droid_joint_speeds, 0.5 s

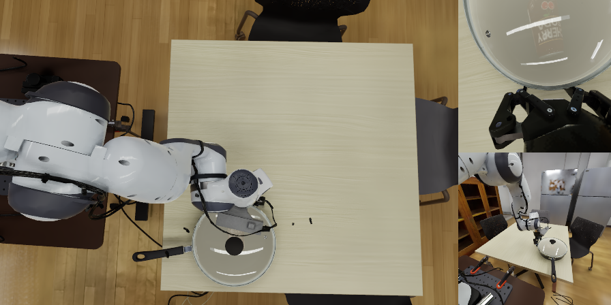R joints -7 58 -5 -100 -18 161 -76, 623 -139 35, 5 -17 -98, -99 14 -7, 87. Camera 574 -84 1103, -1 10 -99, 100 6 0

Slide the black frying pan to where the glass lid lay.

[-0.10, 0.01, 0.04, 0.04, -0.02, -0.03, -0.05, 0.00]
